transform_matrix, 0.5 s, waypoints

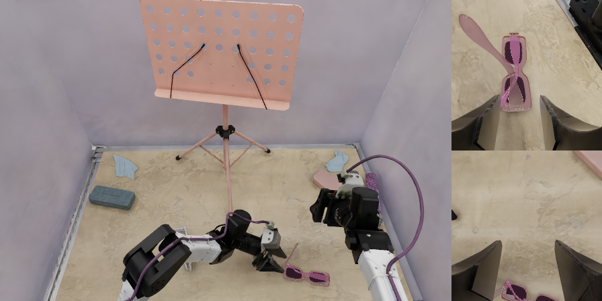R 335 -290 207, 83 16 -54, 4 -97 -23, 60. L 224 -172 74, -29 -93 -22, -96 27 9, 41. Camera -126 2 1017, 65 0 -76, -1 -100 -1
right matrix: 0.563 0.042 0.825 0.335 -0.168 -0.972 0.165 -0.290 0.809 -0.231 -0.540 0.207; gripper: 0.060
left matrix: 0.025 -0.957 -0.289 0.224 -0.237 0.275 -0.932 -0.172 0.971 0.091 -0.220 0.074; gripper: 0.041

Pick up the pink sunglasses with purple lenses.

left matrix: 0.033 -0.964 -0.262 0.228 -0.237 0.247 -0.940 -0.179 0.971 0.093 -0.220 0.076
